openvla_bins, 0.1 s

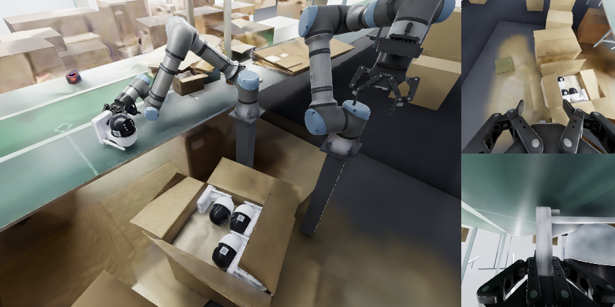R -604 -155 1141, -42 79 -44, 91 36 -22, 25. L 382 -116 642, -27 92 30, -82 -38 42, 88. Camera 756, 0 -75 -66

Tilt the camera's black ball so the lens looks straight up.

128 128 128 128 128 128 0 128 128 128 128 128 128 255
